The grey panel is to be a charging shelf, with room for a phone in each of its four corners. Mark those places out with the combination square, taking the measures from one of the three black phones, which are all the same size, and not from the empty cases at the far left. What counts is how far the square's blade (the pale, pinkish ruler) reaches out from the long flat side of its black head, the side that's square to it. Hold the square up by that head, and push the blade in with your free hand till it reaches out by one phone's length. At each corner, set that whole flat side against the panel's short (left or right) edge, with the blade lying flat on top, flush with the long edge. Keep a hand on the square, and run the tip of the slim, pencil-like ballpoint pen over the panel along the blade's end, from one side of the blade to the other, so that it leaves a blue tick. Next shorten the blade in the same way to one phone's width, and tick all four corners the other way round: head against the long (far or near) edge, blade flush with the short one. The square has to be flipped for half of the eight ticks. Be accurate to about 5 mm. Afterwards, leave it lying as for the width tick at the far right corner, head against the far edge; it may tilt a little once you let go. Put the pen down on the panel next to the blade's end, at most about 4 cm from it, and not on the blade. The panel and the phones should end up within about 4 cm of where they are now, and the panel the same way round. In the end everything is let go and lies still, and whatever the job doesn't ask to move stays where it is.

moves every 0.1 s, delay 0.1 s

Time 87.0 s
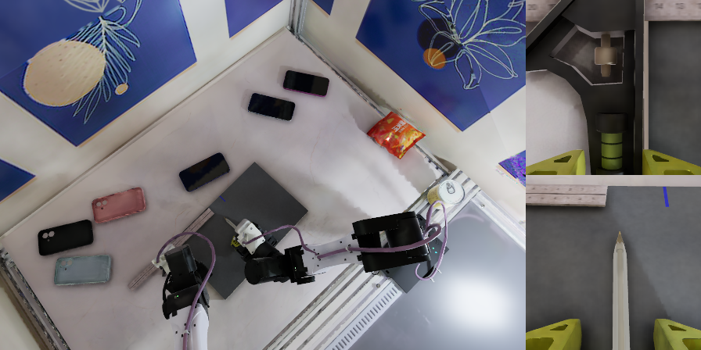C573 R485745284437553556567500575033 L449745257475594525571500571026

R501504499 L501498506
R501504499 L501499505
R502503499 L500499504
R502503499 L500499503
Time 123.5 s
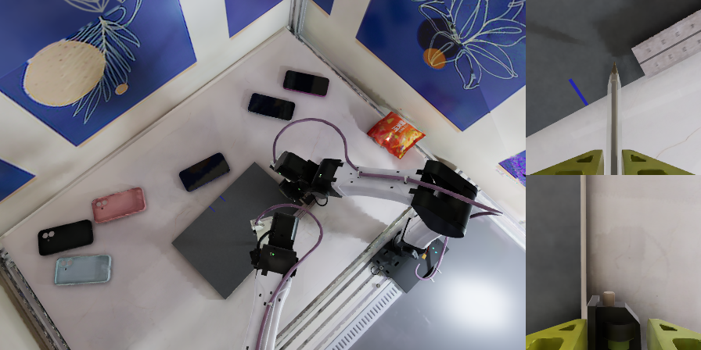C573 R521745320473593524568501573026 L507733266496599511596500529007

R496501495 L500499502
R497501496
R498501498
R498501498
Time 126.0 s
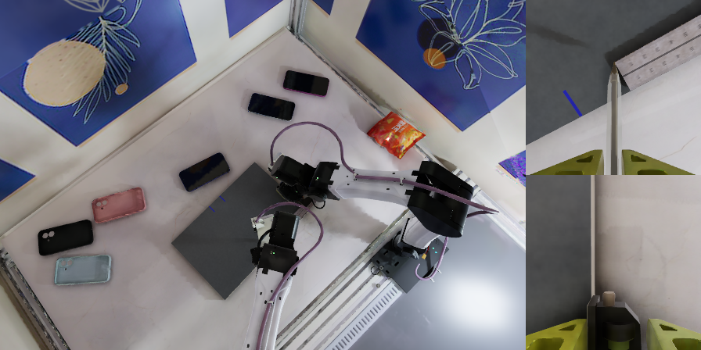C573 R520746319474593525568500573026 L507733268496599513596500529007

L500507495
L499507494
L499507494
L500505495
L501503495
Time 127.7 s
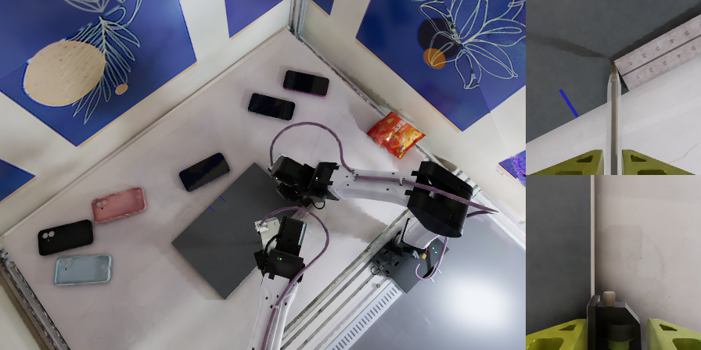C573 R520746319475593525568499573026 L508735267492598517595503530007

L510500486495502495494
L509500487495502495494
L507500488495501496494
L504500490496501497494
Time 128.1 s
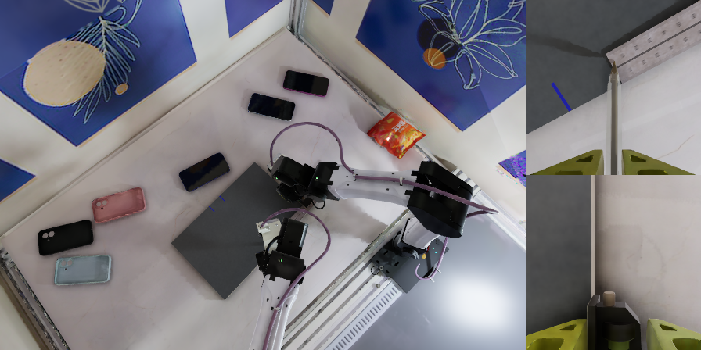C573 R520746319475593525568499573026 L510735266494599516596501529007

L502497492496500499494
L500494493497500500494
L497486494
L494479494
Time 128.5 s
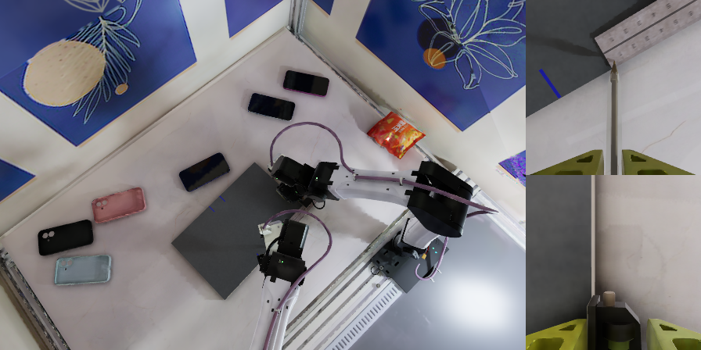C573 R520746319474593525568499573026 L512734264498599513596499528007

R500499500 L490471495
R500497501 L486462505505499503494
R500490501 L486460515510498503494
R501484502 L486463520512498503494
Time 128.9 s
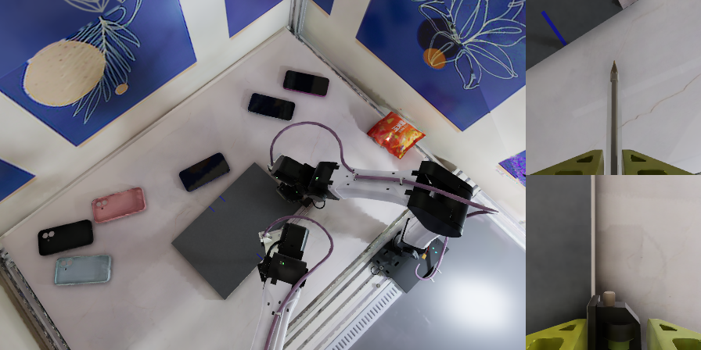C573 R520746319474593525568500573026 L512732256499600502596500527007

R501484502 L487472521511499504494
R501482502 L487478521511499504494
R502481502 L487480523511499504494
R503479503 L488480524512499504494
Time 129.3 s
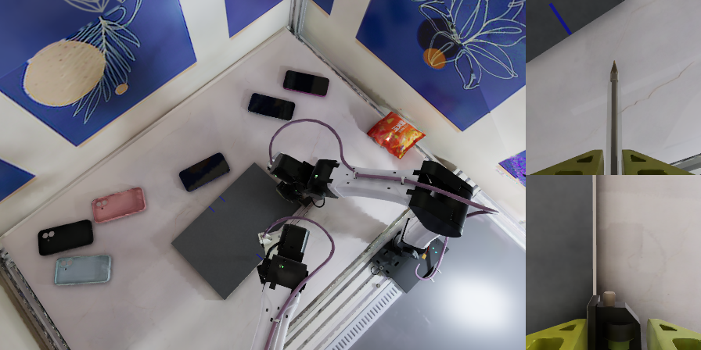C573 R520744318475594523568500573026 L512729255500600502596499527007

R503478504503500500490 L488480524512499504494
R507480504504500499490 L487480525512499504494
R509486503504500497490 L488482523511499504494
R511487504503501497490 L488487518509499505494
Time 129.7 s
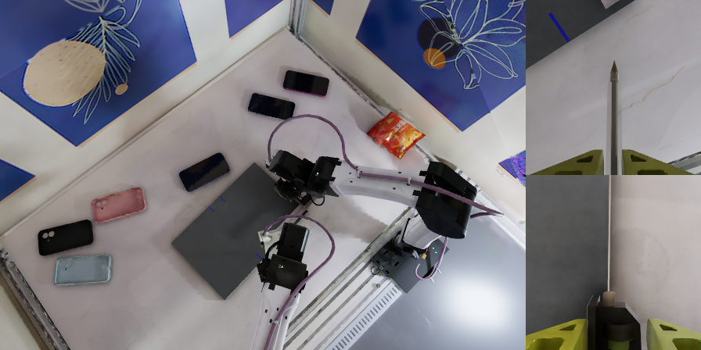C573 R518740318472593522568503573026 L512727258501600506596498527007

R511486504503501497490 L491494512506499505494
R509487505504501498490 L495499508504499503494
R509488504504500498490 L498500506503499501494
R509491504504500498490 L499501504
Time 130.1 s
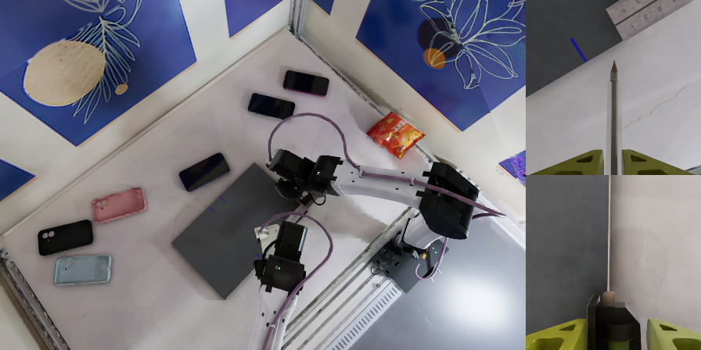C573 R518738318473594522568503574026 L509724260497599510596500528007

R509492505504500498490 L500501503
R508491505504500498490
R508491505504500498490
R507493505504501498490 L501501498
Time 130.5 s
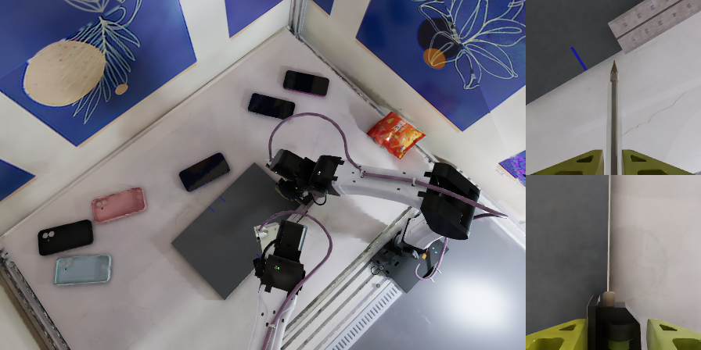C573 R519737318473594522567503574026 L509724261496599512596500528007

R506496505503501498490 L501501498
R504499505503501498490 L501501498
R503500505503501498490 L501501498
R502500504 L500501498
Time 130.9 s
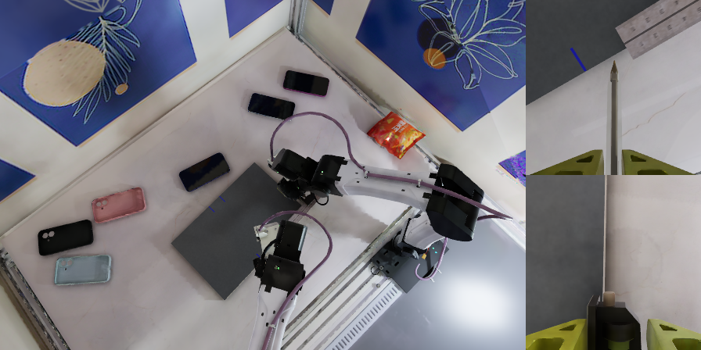C573 R520736318474594523567501574026 L509724262497599513596500528007

R501500503 L500501498
L500501498
L501501498
L501501498
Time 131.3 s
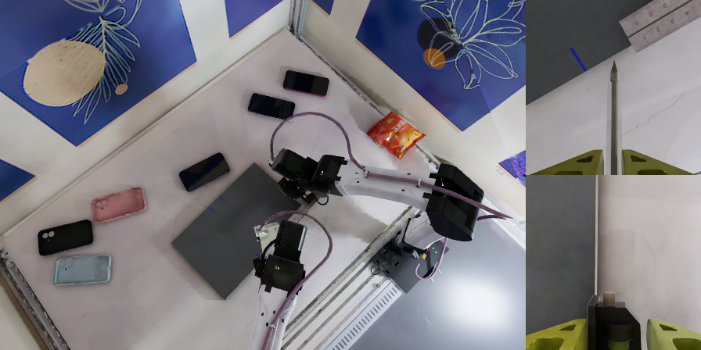C573 R520736319475593525568499574026 L509724262497599513596500528007

L500501498
R500502500 L500501498
R500504501 L500501498
R501510502499500501490 L500502498
R503516503 L500502498
R503521503
R503526500498499502490
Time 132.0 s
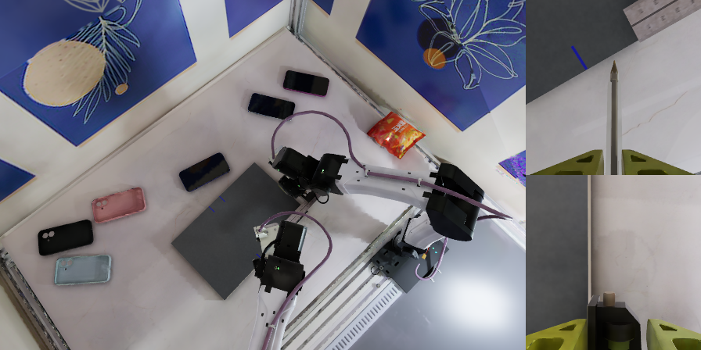C573 R521736320474593526569499573026 L509724261496599512596500528007

R501526498
R499525497
R496521496498499502490
R496521495497499501490
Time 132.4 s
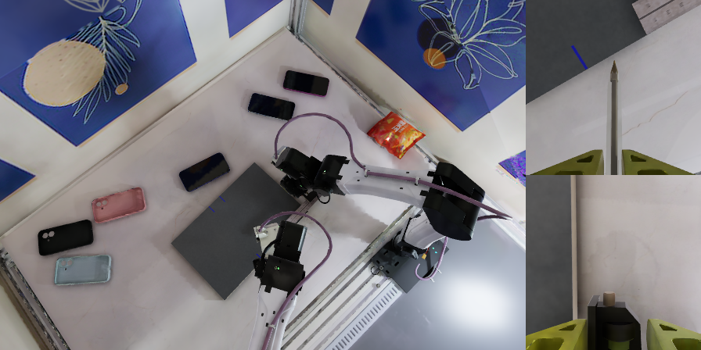C573 R522739322474593527569499572026 L509724261496599512596500528007

R498521494497499500490 L499500503
R500521493496499499490 L497500505
R501521493496499499490 L494503510
R501521493496499498490 L493505515
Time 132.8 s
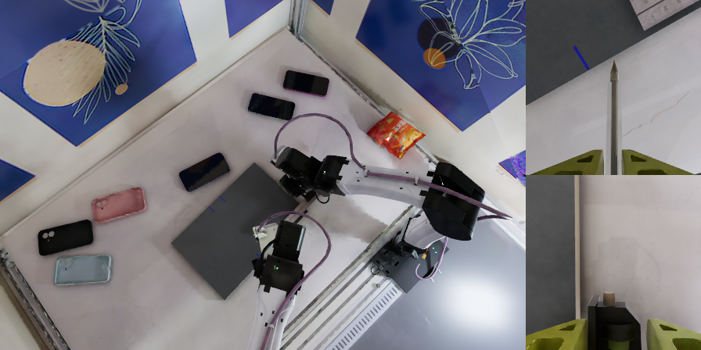C573 R521739322472592528569499572026 L508724261496599512596500529007

R501521492496498498490 L495510517
R501521493496499498490 L498515518
R501519492496499499490 L502520517
R499511493497499500490 L504521514
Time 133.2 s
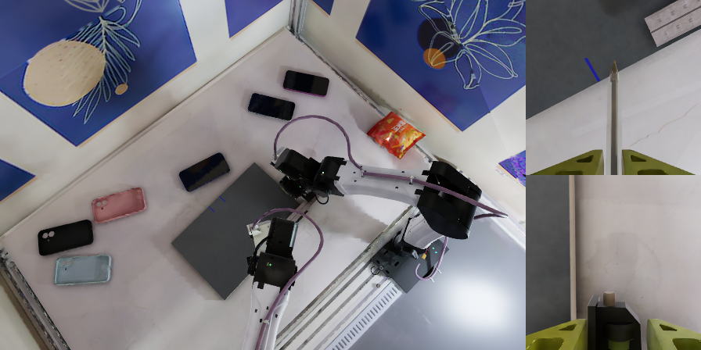C573 R522743322474593527569499573026 L506725263496599512595500530007

R497503496 L505518511
R495499498 L504519508
R495500497 L504521506497502502494
R496500496 L503522504496502502494
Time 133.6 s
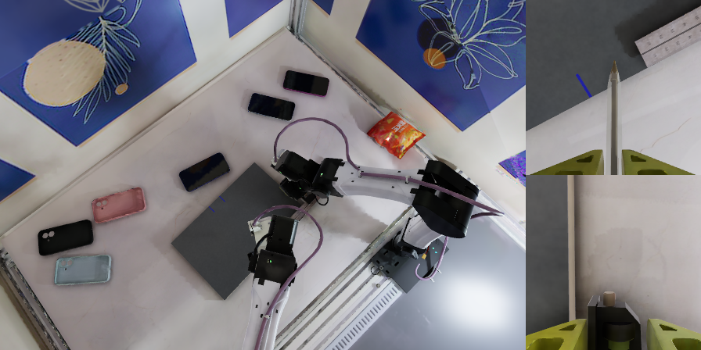C573 R522745321473593525568500573026 L506727266497599515595498530007

R496500495 L503521503496502502494
R494500494 L504519502497502501494
R494501494 L504517502497502501494
R494501495 L503516501497502501494
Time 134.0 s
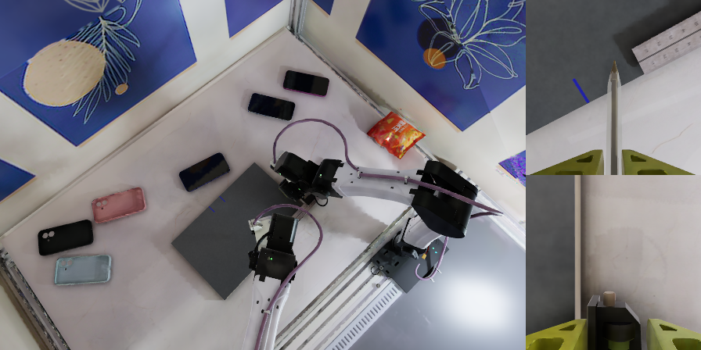C573 R521745320473593525568500574026 L506729267497599514595499530007

R495500497 L504515501497502501494
R495499498 L503515501497502501494
R496499499 L503514501497502501494
R497499499 L503513500497502501494
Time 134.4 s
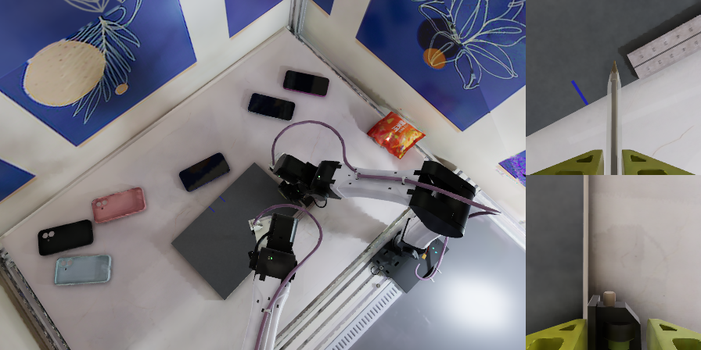C573 R521746319473593524568500574026 L506730267497599514595499530007

R497499499 L503508500
R497499499 L501503500
R497499499
R498499499
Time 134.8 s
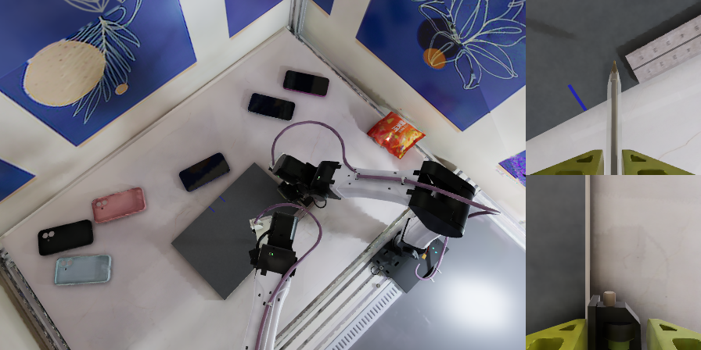C573 R521746319473593524568501573026 L506733267496599512596500529007

R498499499
R498499500
hold
hold
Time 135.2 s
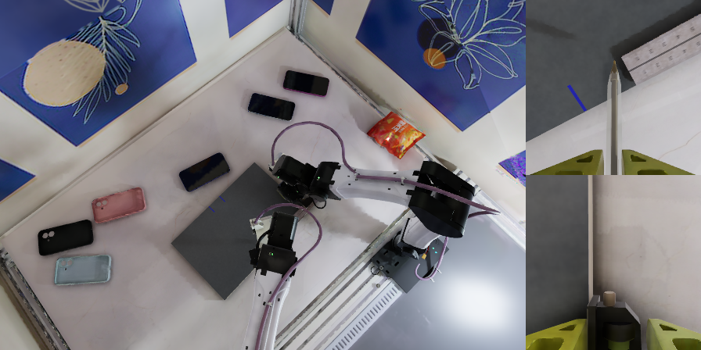C573 R520746319473593524569501573026 L507733267496599512596500529007

R499498501
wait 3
R500499500 L501501500
L501503500
L501505499
R501500499501500499490 L500508499
L500508499
L500506501
